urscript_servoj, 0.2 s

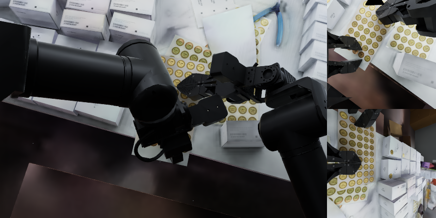R joints -44 -22 44 -77 -2 25 72, 513 33 24, -6 71 -70, 100 8 0, 0. L joints 71 163 57 -97 137 55 29, 366 25 22, 0 -1 -100, -81 -58 0, 29. Camera 232 6 895, 24 7 -97, 27 -96 0
servoj([-0.7664, -0.3834, 0.7697, -1.3525, -0.0326, 0.4402, 1.2571]) # right
rq_move(255) # right
servoj([1.2388, 2.8406, 0.9909, -1.6845, 2.3840, 0.9577, 0.5033]) # left
rq_move(186) # left

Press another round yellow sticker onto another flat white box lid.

servoj([-0.7656, -0.3851, 0.7720, -1.3519, -0.0307, 0.4457, 1.2582]) # right
servoj([1.2407, 2.8392, 0.9896, -1.6865, 2.3772, 0.9561, 0.5022]) # left
rq_move(185) # left
